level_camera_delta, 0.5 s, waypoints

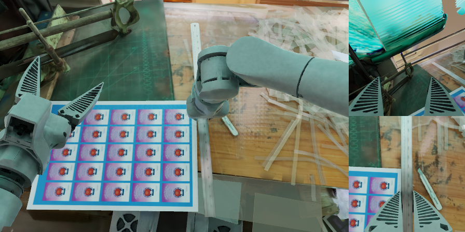R 51 753 313, -2 99 16, 100 2 3, 28. L -236 479 295, 11 34 93, 89 38 -25, 119. Camera 802, -4 92 39, 100 4 0

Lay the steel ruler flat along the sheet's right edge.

R457505471500500500472
